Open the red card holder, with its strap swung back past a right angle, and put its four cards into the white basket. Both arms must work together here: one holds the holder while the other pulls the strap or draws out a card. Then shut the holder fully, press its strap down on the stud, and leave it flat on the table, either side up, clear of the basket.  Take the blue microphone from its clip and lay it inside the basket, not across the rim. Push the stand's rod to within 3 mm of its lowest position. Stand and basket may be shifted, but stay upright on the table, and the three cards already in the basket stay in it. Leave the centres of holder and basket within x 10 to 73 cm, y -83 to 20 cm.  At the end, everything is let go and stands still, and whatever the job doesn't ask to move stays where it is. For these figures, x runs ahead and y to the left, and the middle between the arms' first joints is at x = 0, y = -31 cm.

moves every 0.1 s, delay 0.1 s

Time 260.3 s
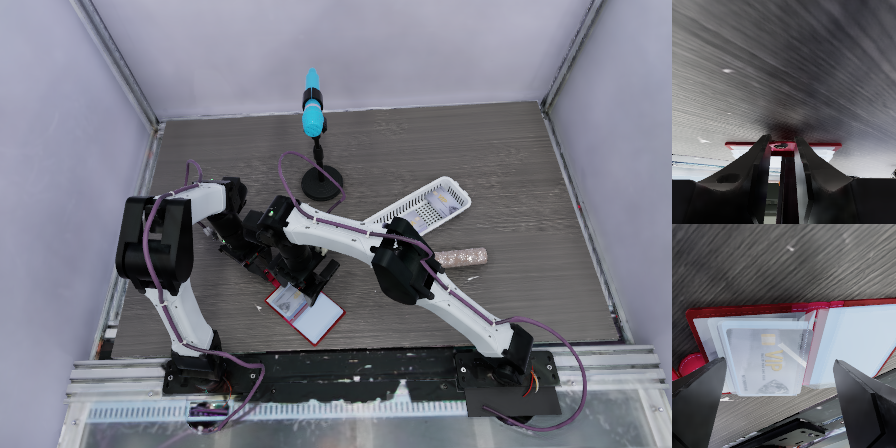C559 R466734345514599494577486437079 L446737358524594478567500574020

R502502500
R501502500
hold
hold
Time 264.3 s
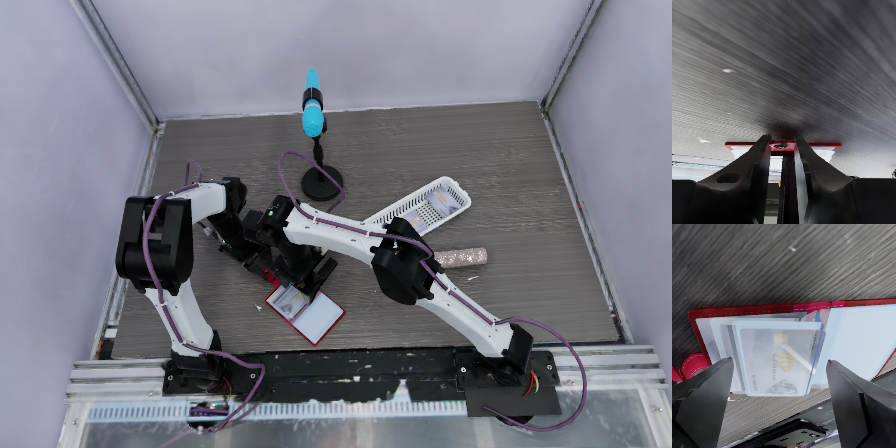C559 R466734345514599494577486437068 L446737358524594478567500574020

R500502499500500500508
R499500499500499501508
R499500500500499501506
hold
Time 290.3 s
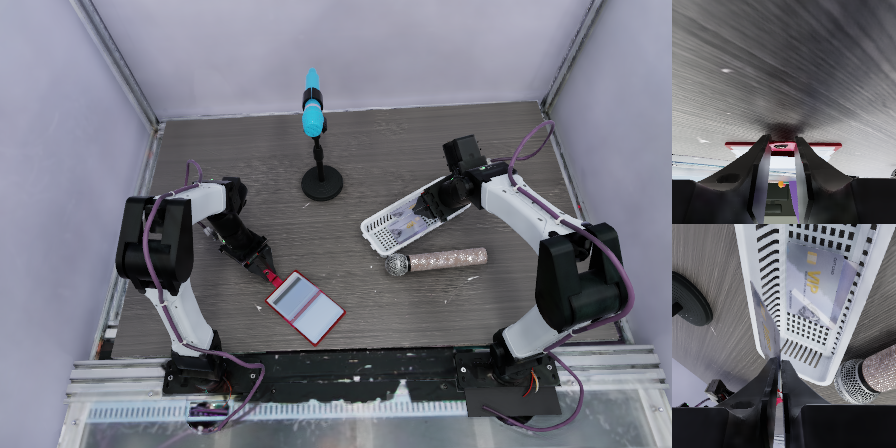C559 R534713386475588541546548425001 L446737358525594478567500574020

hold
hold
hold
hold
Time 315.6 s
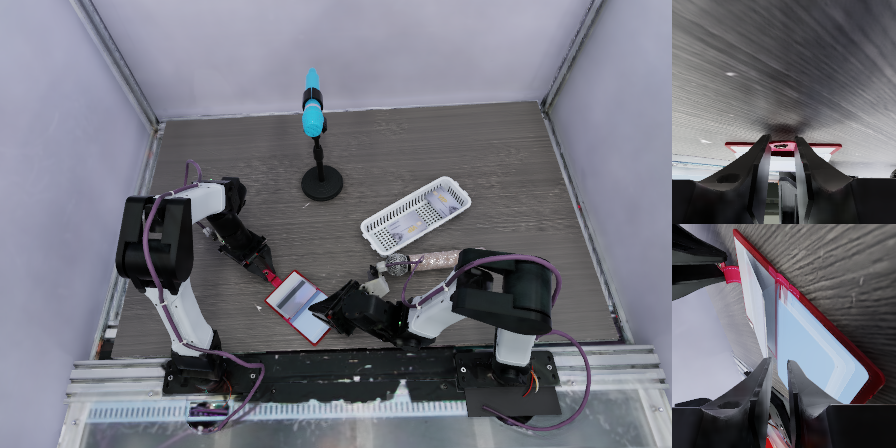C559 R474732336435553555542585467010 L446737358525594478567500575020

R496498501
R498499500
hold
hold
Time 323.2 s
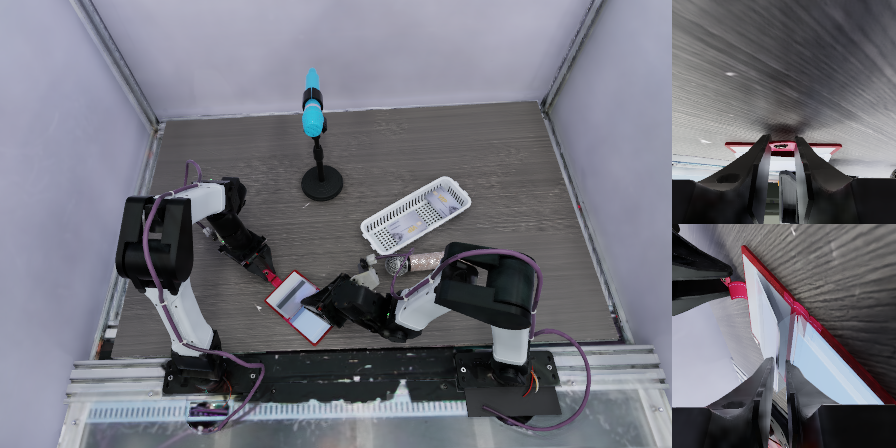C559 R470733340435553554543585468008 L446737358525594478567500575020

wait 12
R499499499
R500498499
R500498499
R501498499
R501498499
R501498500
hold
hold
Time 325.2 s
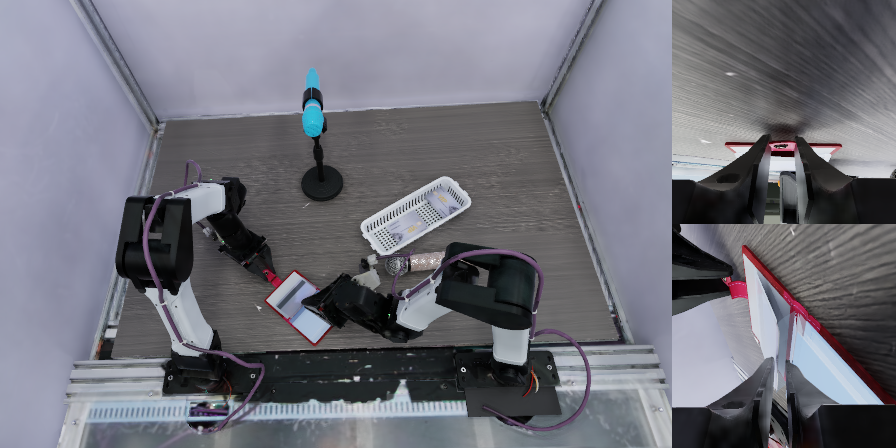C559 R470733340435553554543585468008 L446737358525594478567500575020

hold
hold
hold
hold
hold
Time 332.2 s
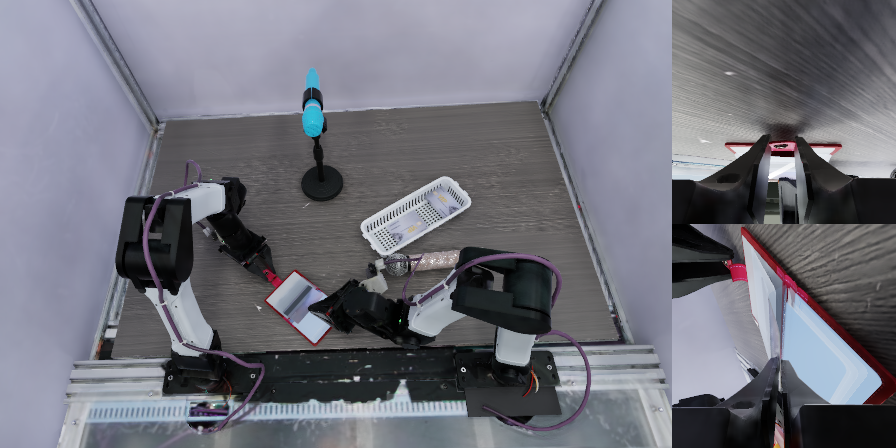C559 R475730334432551553541586469001 L446737358525594478567500574019

R521501490500503498500
R523503489500503497500
R521504491499503497500
R519505493499503497500
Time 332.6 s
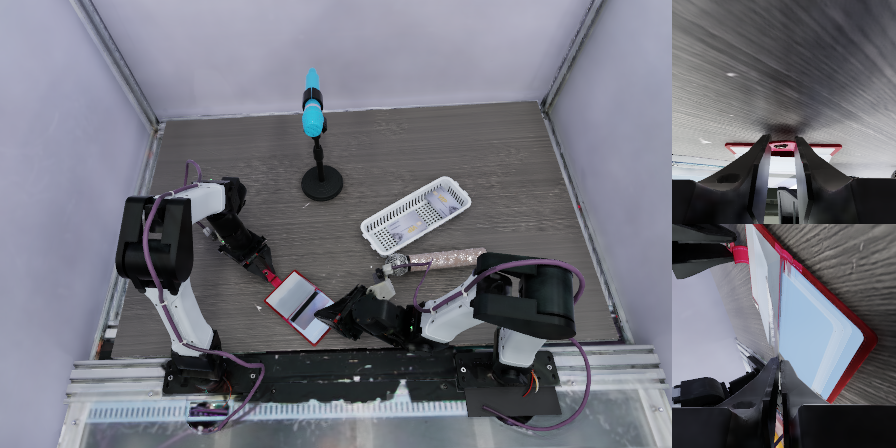C559 R478727330431550553540587470001 L446737358524594478567500574020

R520508496499504496500
R521510496499504495500
R521510497499504495500
R520509497499504495500
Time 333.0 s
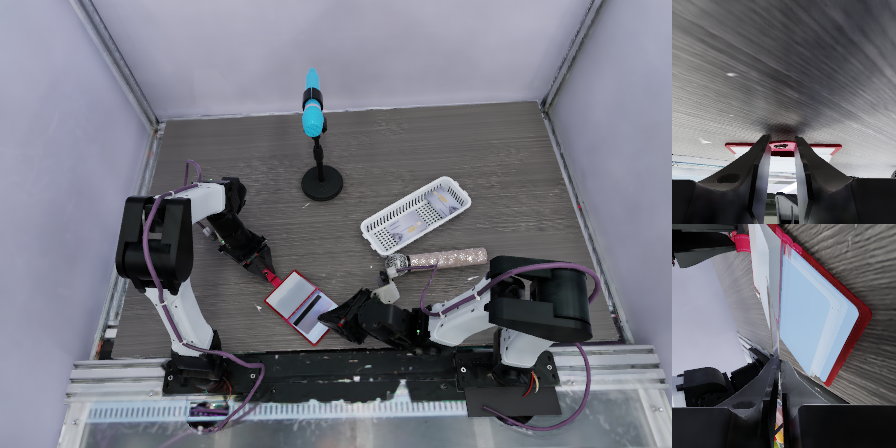C559 R480726328431550552540587470001 L446737358524594478567500574020

R520510497499504495500
R518511499499504495500
R516513500500504495500
R514513502500504495500
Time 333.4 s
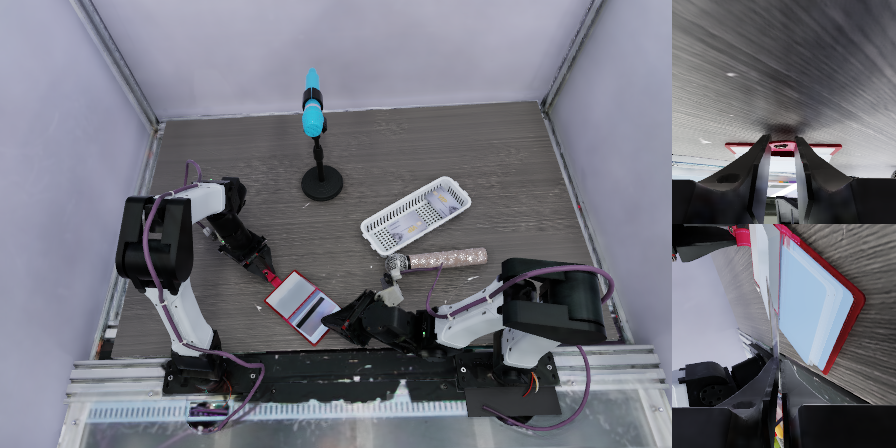C559 R482725327431550552540587470001 L446737358524594478567500574020

R513513502500504495500
R513513503499504496500
R513513503499504496500
R512512502499503496500
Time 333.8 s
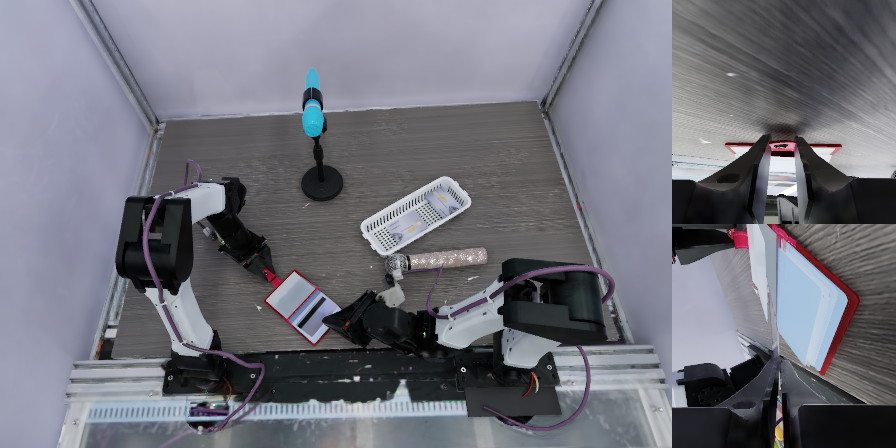C559 R483727327432551553541586469001 L446737358524594478567500574020

R507507502500502497500
R503503501
hold
hold
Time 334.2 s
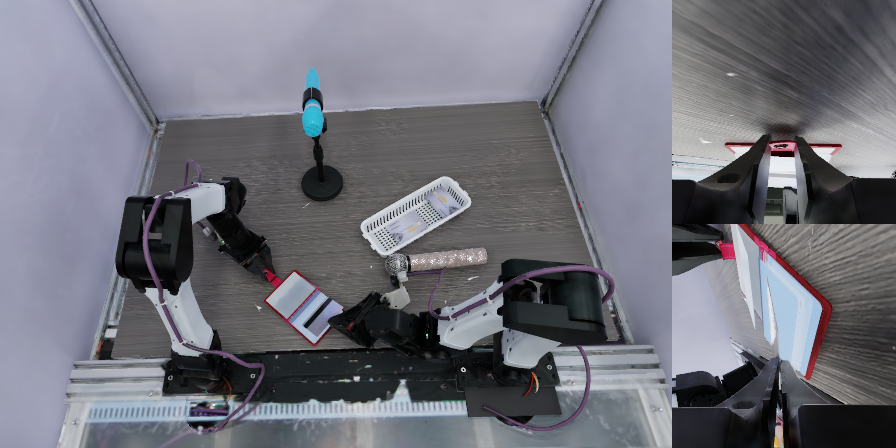C559 R485729328435552555542585468001 L446737358524594478567500574020

hold
hold
R501490501498501498490
R503480502497503497500
R504470504495504496500
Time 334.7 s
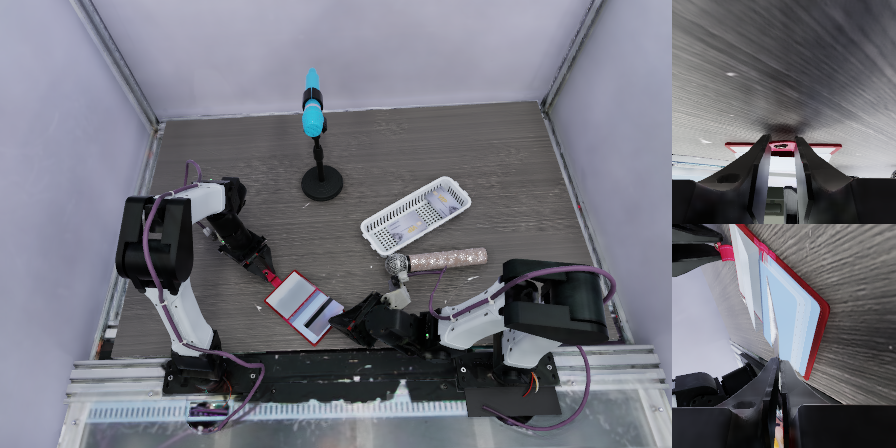C559 R486728328436554554543584467001 L446737358524594478567500574020

R501463506494505496500
R505466509493506493500
R510472510492506490500
R523479522490507488500
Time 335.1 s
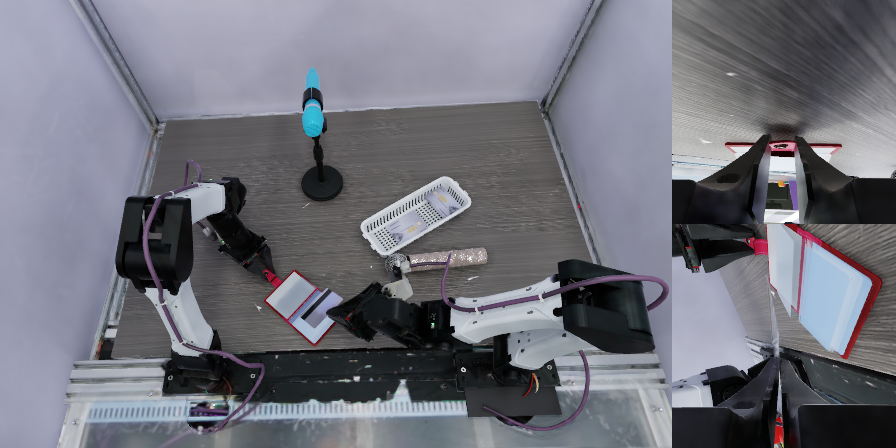C559 R485714329438556555542583462000 L446737358524594478567500574020

R533483533489508488500
R543489543487507488500
R547494545487505488500
R546496545486503488500
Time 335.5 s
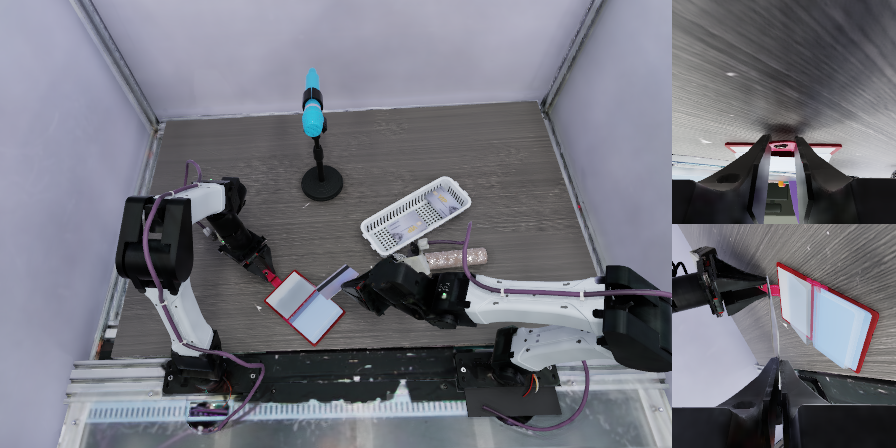C559 R497708344452566558542575449000 L446737358524594478567500574020

R544496543486500489500
R542493541487499490500
R541494542487498491500
R540496541486498491500
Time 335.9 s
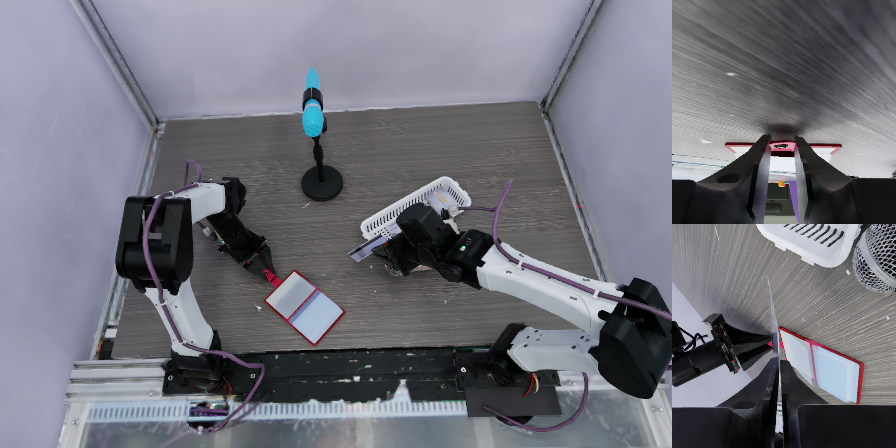C559 R513706362466577554542564436000 L446737358524594478567500574020

R540496543486498492500
R537497541487497493500
R535498539489497494500
R528507530491496496500
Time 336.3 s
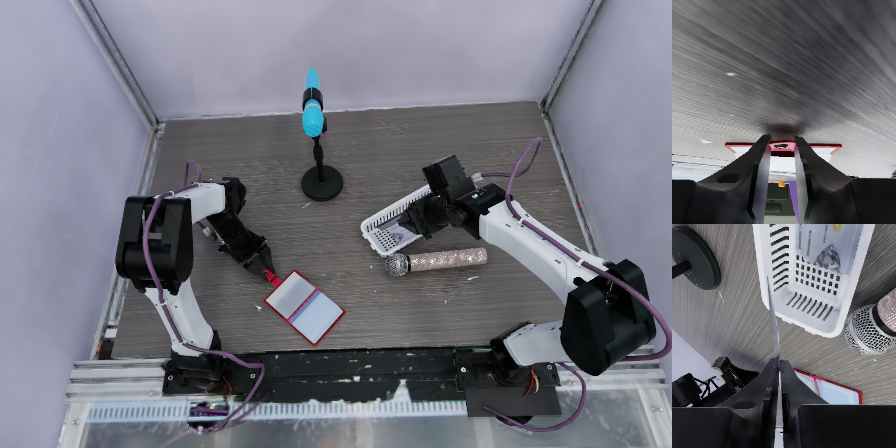C559 R527705378476585547543552426000 L446737358524594478567500574020

R521514523493495498500
R513520516496494500500
R508520514498494502500
R503512512500495503500
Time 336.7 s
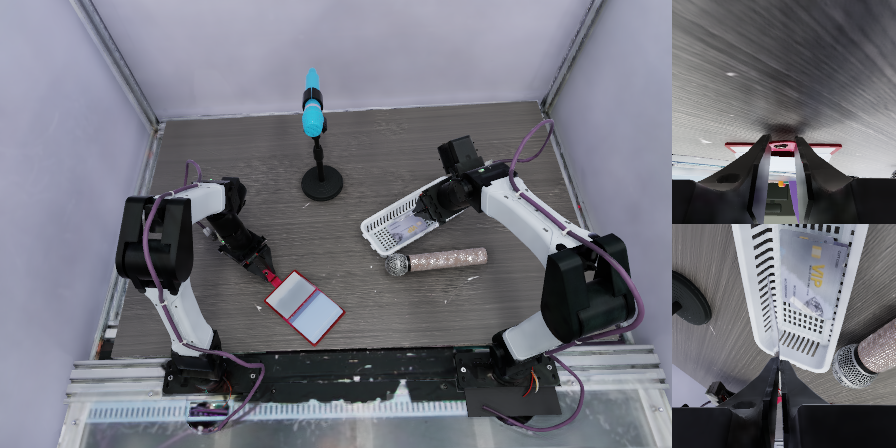C559 R534711383480589540545545423000 L446737358524594478567500574020

R499506510502496503500
R497503507501496503500
R496501505501497503500
R496502505501497503500
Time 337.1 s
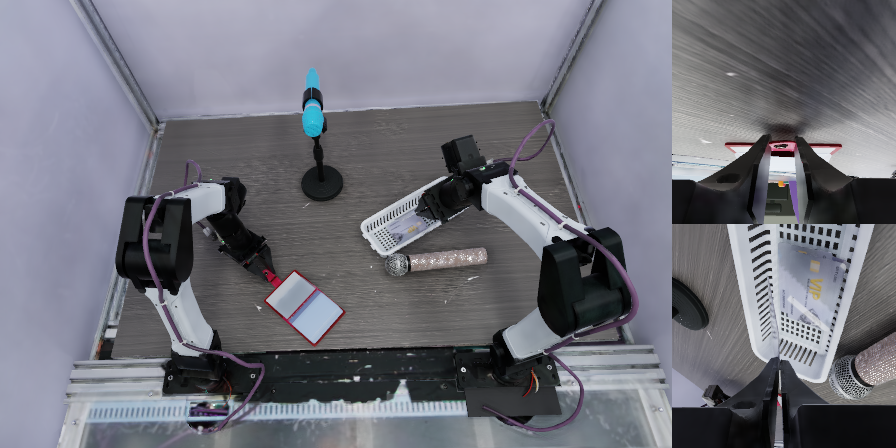C559 R535712384479589541546546424000 L446737358524594478567500574020

R497502505501497503500
R497502504500498503500
R499502503
hold
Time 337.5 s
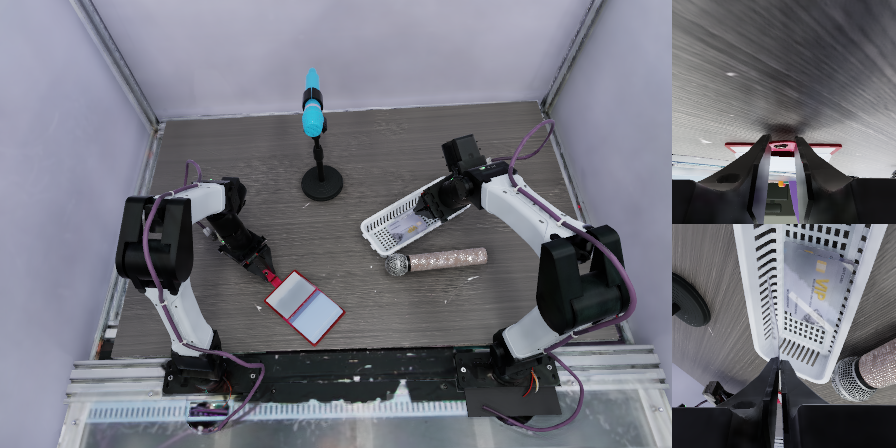C559 R534712385476588541547547425000 L446737358524594478567500574020

hold
hold
hold
hold
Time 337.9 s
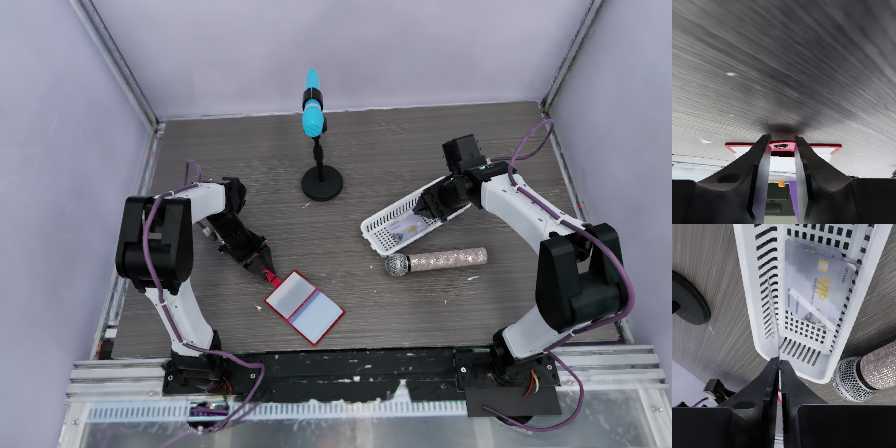C559 R534712385475588541547547425000 L446737358524594478567500574020

hold
R501508500
R501517500
R501525500
R500529500
R500521503
R499512505
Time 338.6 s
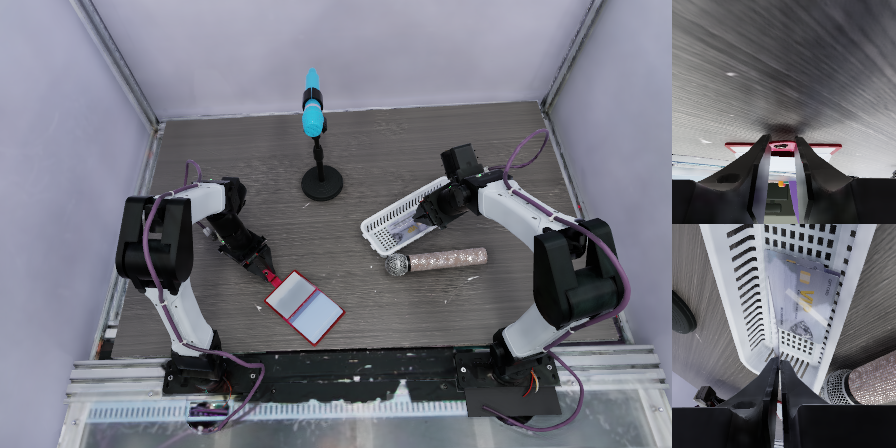C559 R535721384476589538547545424000 L446737358524594478567500574020

R499503505503500500514
R499501504503500500506
R500501502501500500505
hold
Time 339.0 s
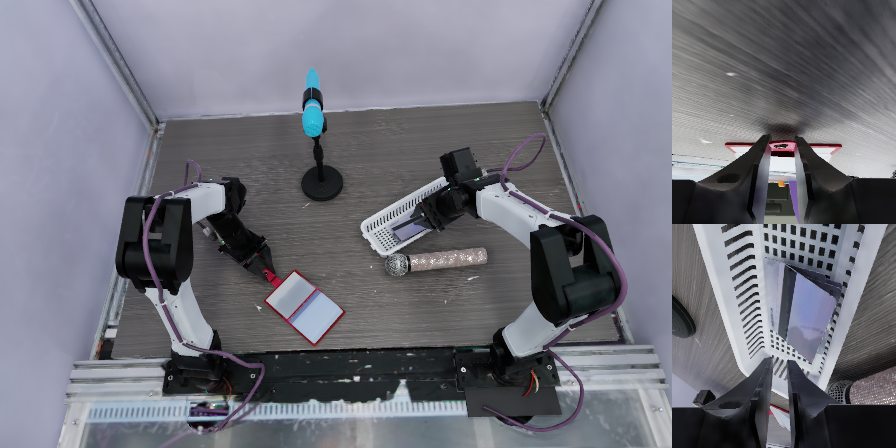C559 R534722385475588541547547425003 L446737358524594478567500574020

hold
hold
hold
R500501500500500500507
R500501500500500500507
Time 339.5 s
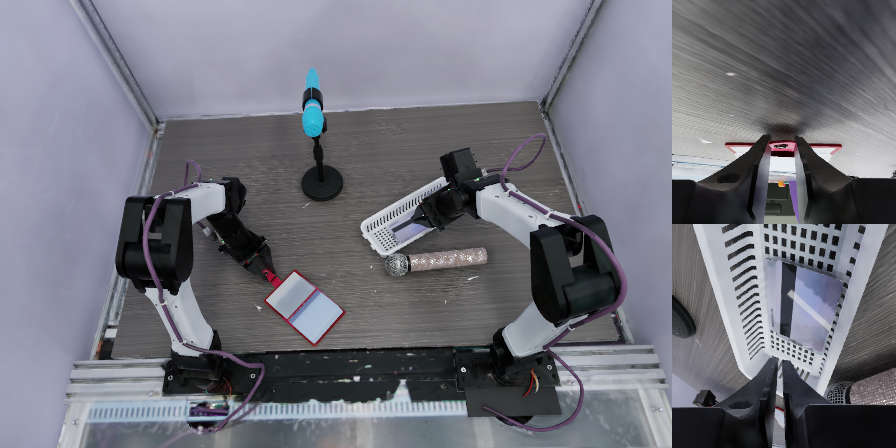C559 R534722385475588541547547425004 L446737358524594478567500574020

R500501500500500500506
hold
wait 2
R500498499500500500505
R500496499500500500505
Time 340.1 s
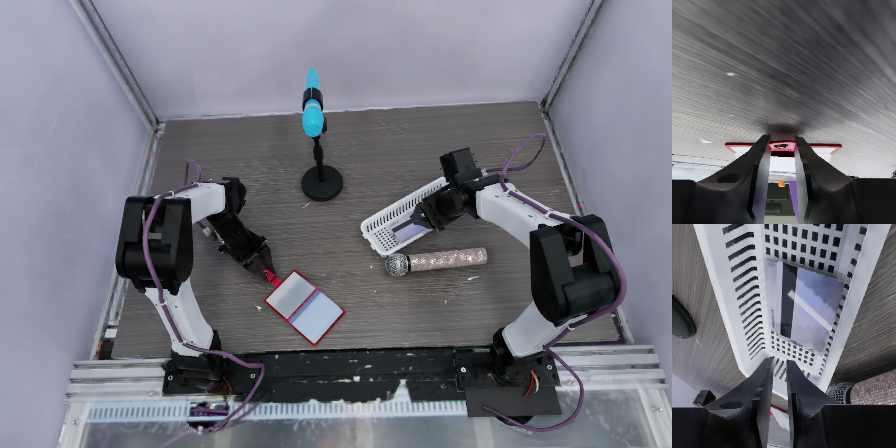C559 R534722386475588541547548425010 L446737358524594478567500574020

R500484498500500500506
R500472498
R494464490501498500500
R487456483503497502500
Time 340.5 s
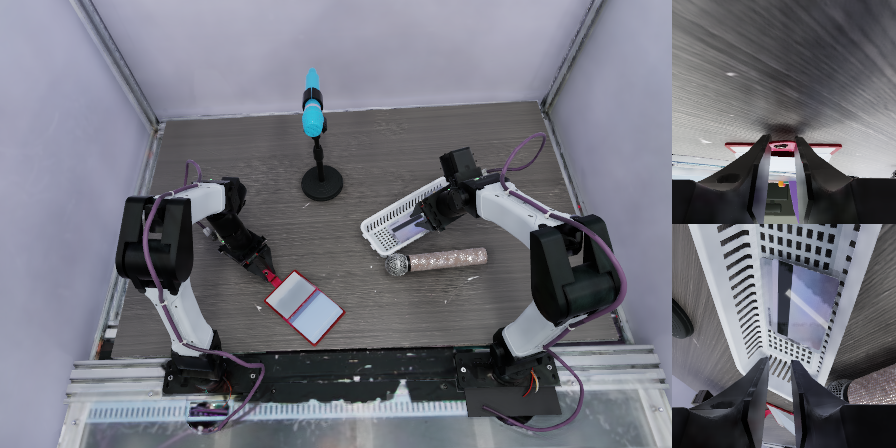C559 R534720385476589539547546425015 L446737358524594478567500574020

R475463464505493503500
R464474448505490505500
R457488437505488505494
R458499433504489505494
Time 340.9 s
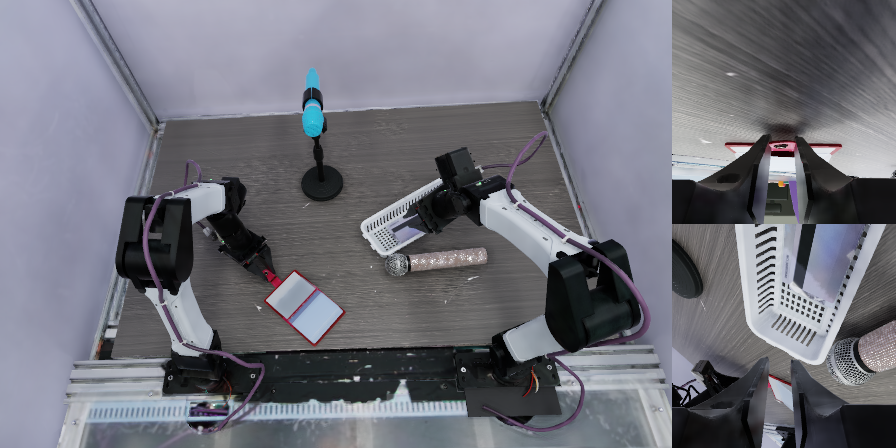C559 R526712372468585541553552433014 L446737358524594478567500574020

R458499439506491506494
R458495445508492507500
R458493448509493508500 L500499500
R458493450509494509500 L500498500499500499490
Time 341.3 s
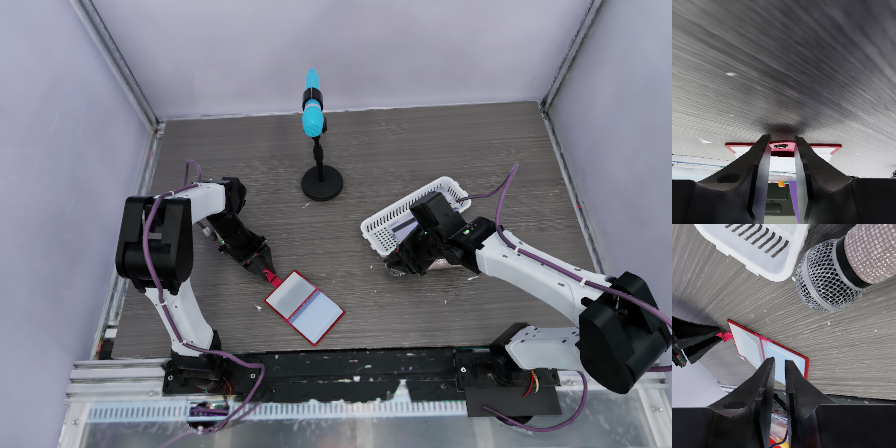C559 R513714350458583537562556445007 L446737358524594478567500574020

R460499453509498508494 L500496500497500497490
R463504457509501508494 L500494500496500495490
R467510464509506508500 L501492500494500494490
R469514470510509509500 L501491497492500492490
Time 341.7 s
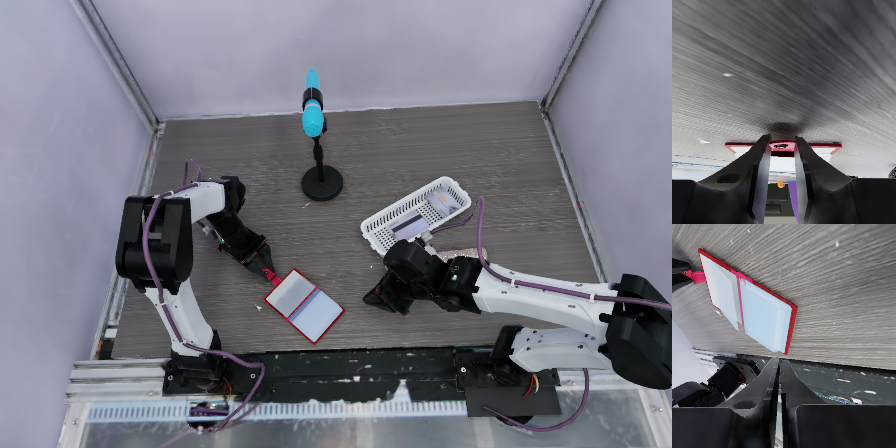C559 R502718331451579537566561457000 L445736360525594479566499575020

R472517479510512509500 L502491492490501491490
R474519485509513509500 L503490490489501490490
R479516498508512510500 L504489489489501490490
R483512506507511511500 L505488490489501490490
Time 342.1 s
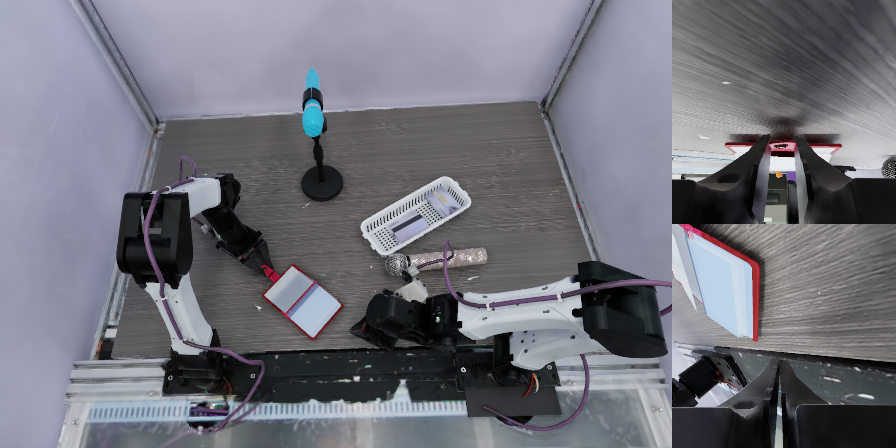C559 R495729320451576543565565459000 L444736361530592475566499575020

R486509512505509510500 L505489489490501492490
R487507512505507509500 L505491489491501493490
R488500509504505508500 L504492489492501495490
R491495507503504507500 L504493490493501495490
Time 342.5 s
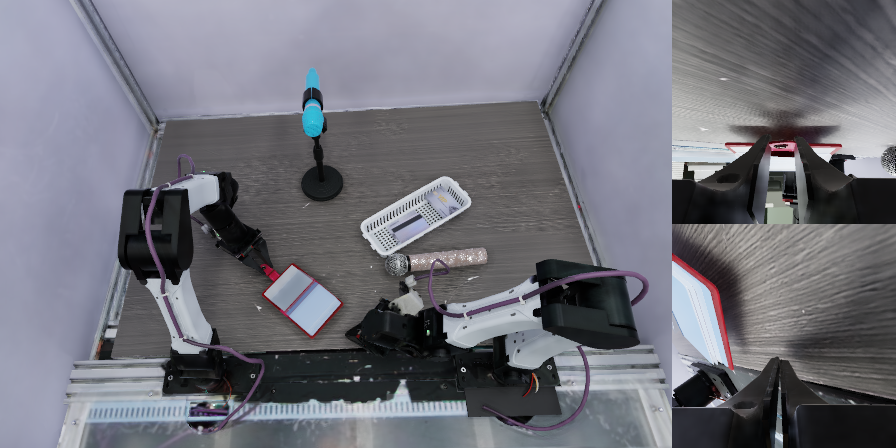C559 R493735322450573547560568458000 L445735360533590472567499575020

R493490506503504506500 L504494491494500496490
R495491505503504505500 L503495492495500496490
R497493505502504503500 L502496493496500497490
R498494504502504503500 L501497496497500498490
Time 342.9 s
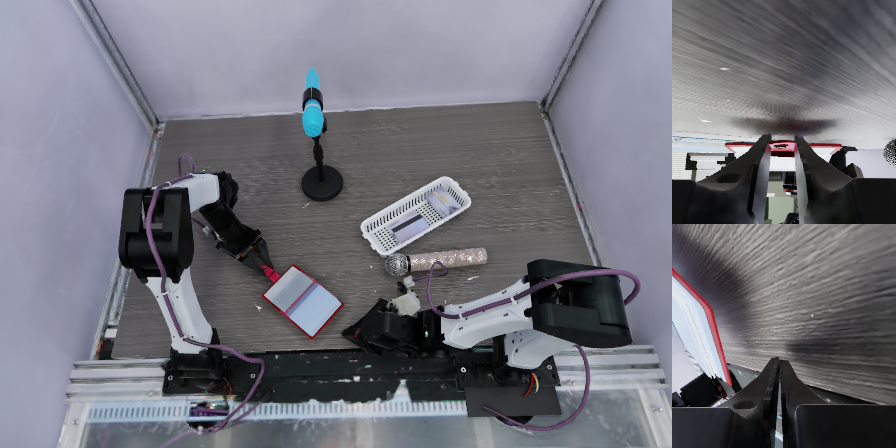C559 R492734323448571548557571458000 L446733359536588469567499574020

R499495504502503502500 L501499498
R499496502
R499497502
R499498500
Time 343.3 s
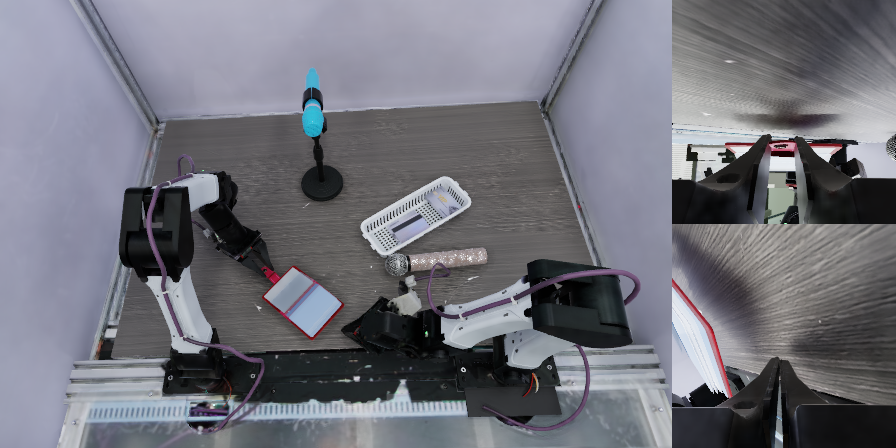C559 R492733324449569551555572458000 L446733358537587467567500574020

R499498499
R499499498
R499499498
hold
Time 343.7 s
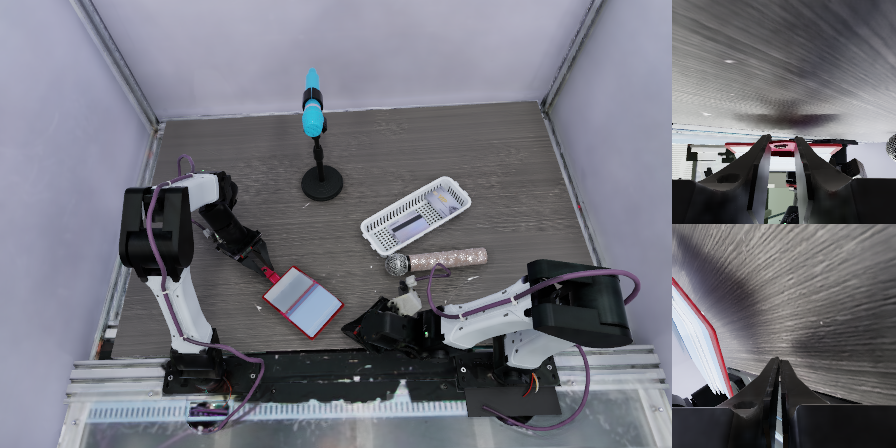C559 R492733324449569551555572458000 L446733358537587467567500574020

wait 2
R494500505
R488500510
R481501515
R475502517
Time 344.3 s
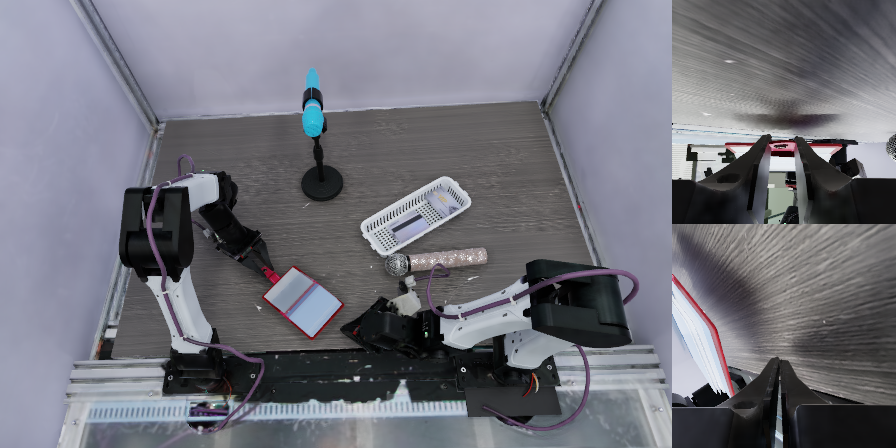C559 R491733326449569552554572458000 L446733358537587467567500574020

R477501514 L499501501501500501490
R481500509499497501500 L499502501502500502490
R486498505499497501500 L499504501503500504490
R489498504499497500500 L499505500504500505490
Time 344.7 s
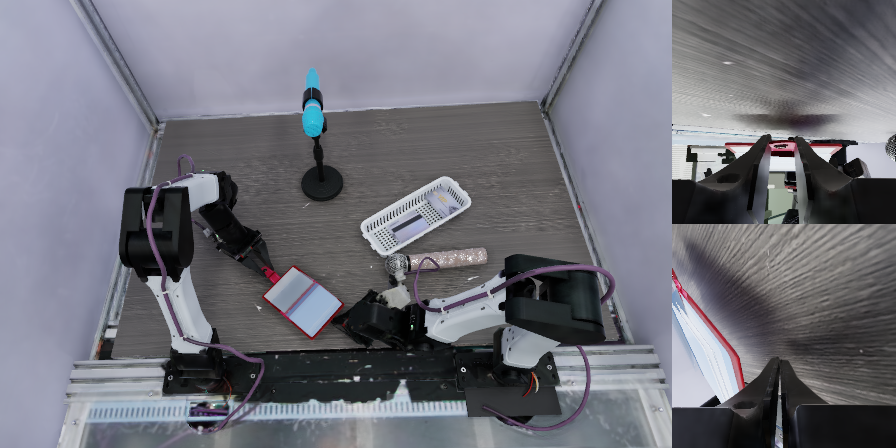C559 R486734329449568552554573457000 L446733359537587468567499574020

R486494507 L499506499505500507490
R484492510 L499507496505500508490
R482491513498498498500 L499506495506500509490
R481489515498498498500 L499506494506500509490
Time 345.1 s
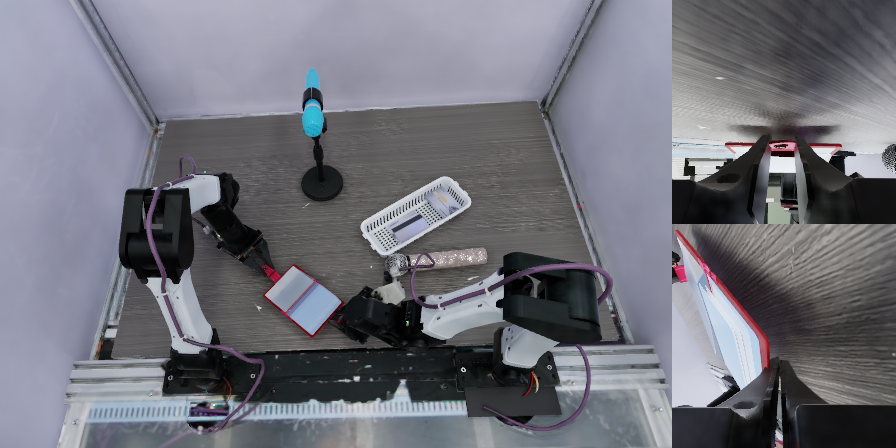C559 R482731331448567552553574458000 L445735360532591473567499575020

R478489517497498496500 L499506494505500508490
R479492517496497493500 L498507495505500508490
R479498518495497491500 L498506496504499506490
R481502519494497489500 L498504496502499505490
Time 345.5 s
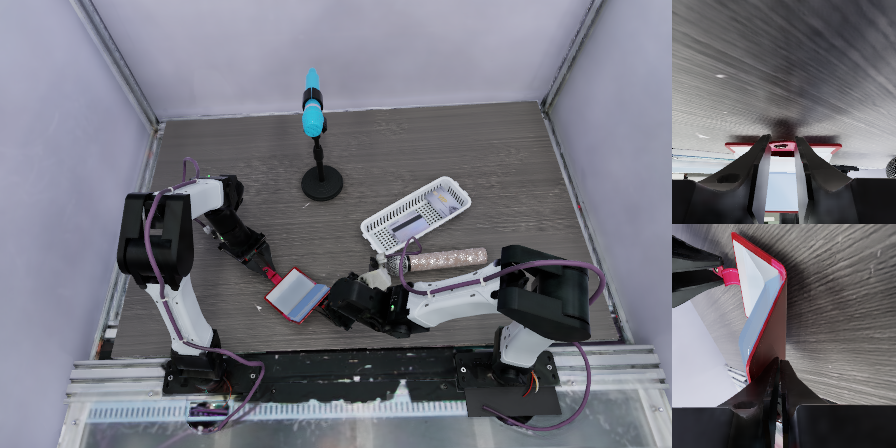C559 R474724337448567552552574456000 L446737359527593476567499574020

R483507520493497489500 L498502496502499504490
R484509522493497489500 L498501496501500503490
R487514521494496491500 L499501495501500503490
R490518519495496492500 L499501495
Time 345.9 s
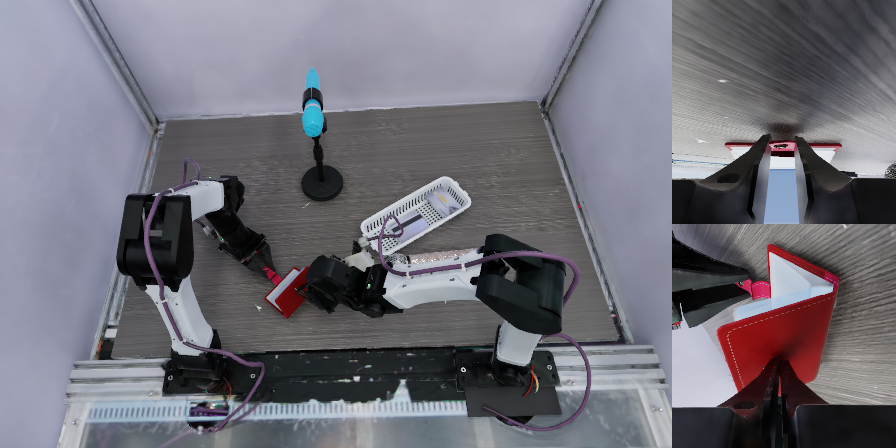C559 R467722345451572550555570454000 L446737359526594477566499575020

R495518511496496494500 L499500496
R501518506497496495500 L499500498
R504515503498496498500
R507515502499497499500
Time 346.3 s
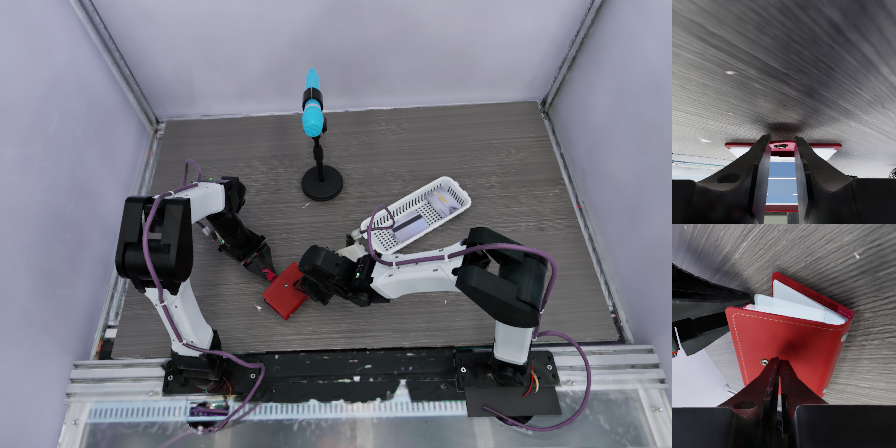C559 R466726348453574548558567453000 L445737358524594478566500575020

R509518501500497500500
R509517499
R505514500
R502510501500498502500
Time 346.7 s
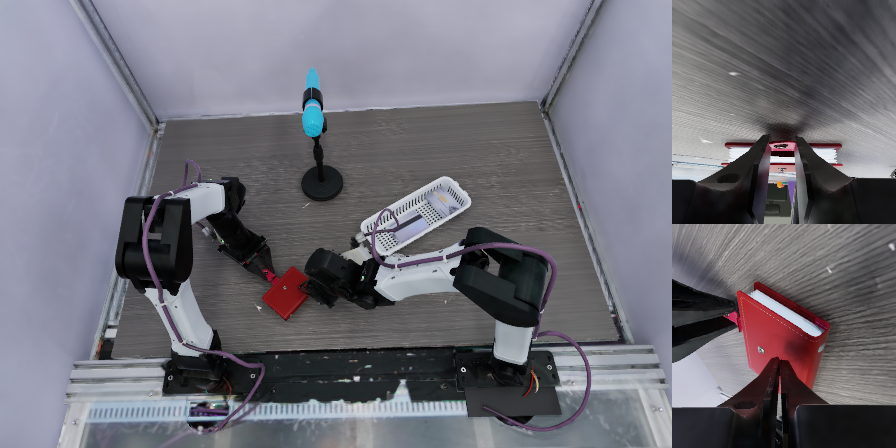C559 R468730347453574548558567454000 L445737358524595478566500575020

R501510501
R503513500
R502514500
R502513500
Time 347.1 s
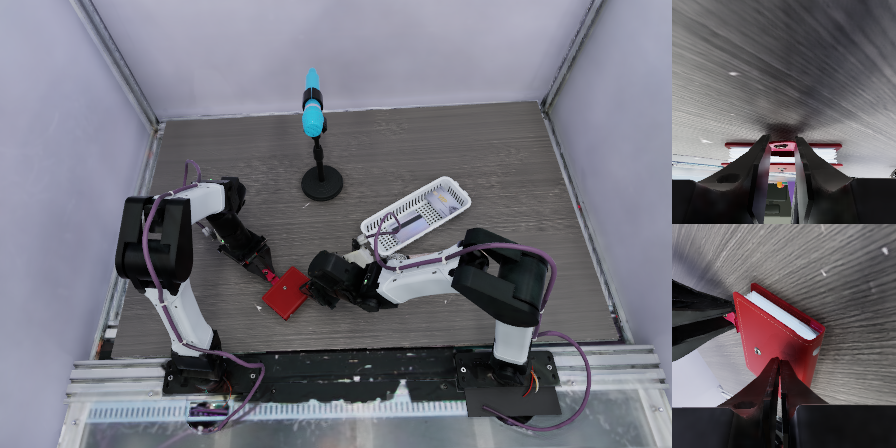C559 R469730347451572549556569455000 L445737358524595478566500575020

R502513500
R503512500
R503512500
R503512500
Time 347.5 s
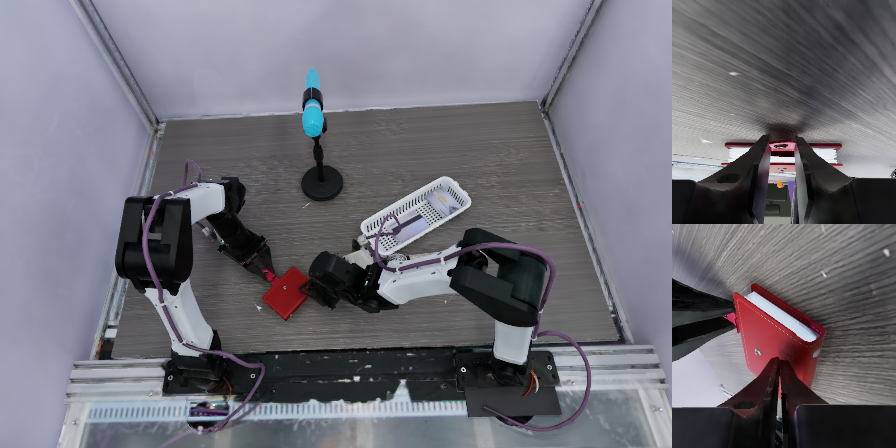C559 R468731347450571549556570455000 L445737358524595478566500575020

R503511500
R503508500
R504508499
R504508499
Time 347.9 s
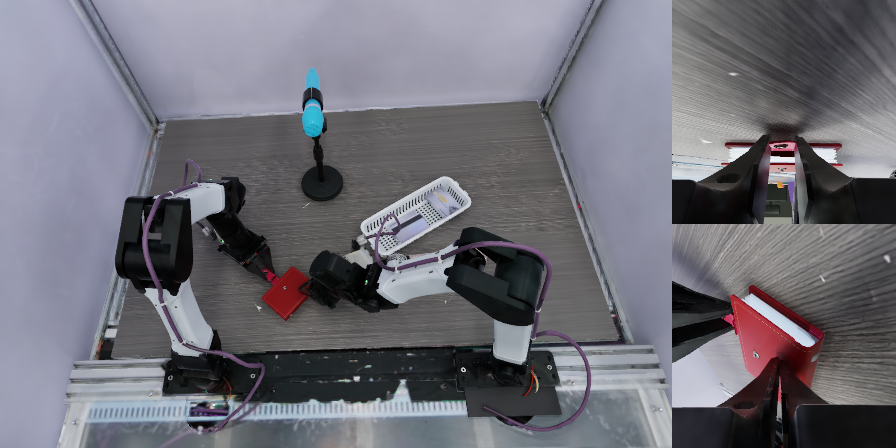C559 R468731348449571548556570455000 L445737358524595478566500575020

R504508498
R504507498
R505507498 L500500500500500500507
R505507499
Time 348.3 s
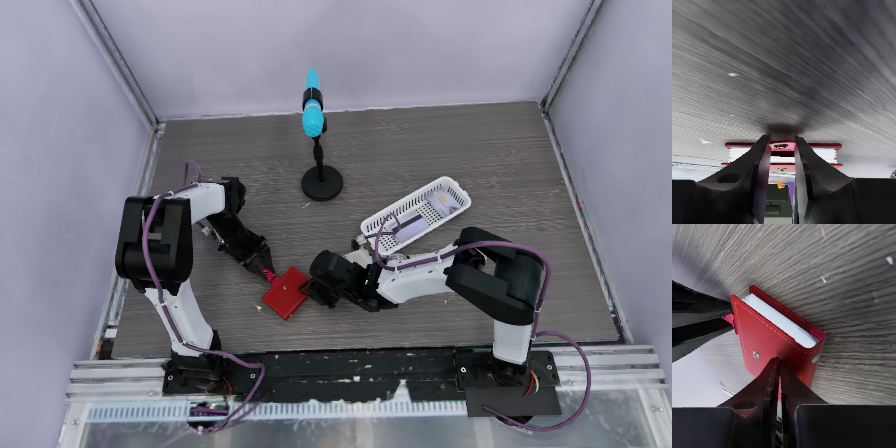C559 R468731348449571548556570455000 L445737358524595478567500575019

R505507499
R504507499
R505507499
R505507498 L500499500500500500514
R505507498 L500499500500500500512
